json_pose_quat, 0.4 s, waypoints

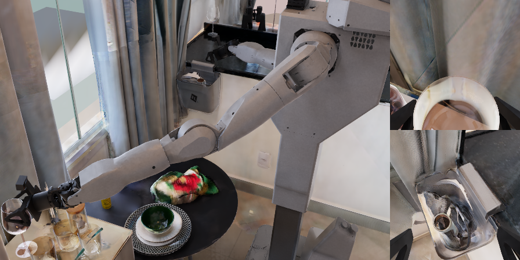R 671 -628 278, 75 -33 -57, -40 -91 -1, 88. L 746 866 360, 85 42 -31, 44 -90 0, 78. Base. Camera -199 1527 1349, 34 -75 -56, -91 -42 0
{"right": {"position": [0.671, -0.628, 0.278], "rotation": [0.093, 0.868, -0.185, 0.452], "gripper": 0.088}, "left": {"position": [0.746, 0.866, 0.360], "rotation": [0.131, -0.788, -0.184, -0.573], "gripper": 0.078}, "base": [0.000, 0.000, 0.000]}

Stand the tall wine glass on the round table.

{"right": {"gripper": 0.090}, "left": {"position": [0.747, 0.866, 0.362], "rotation": [0.131, -0.788, -0.183, -0.574], "gripper": 0.070}}
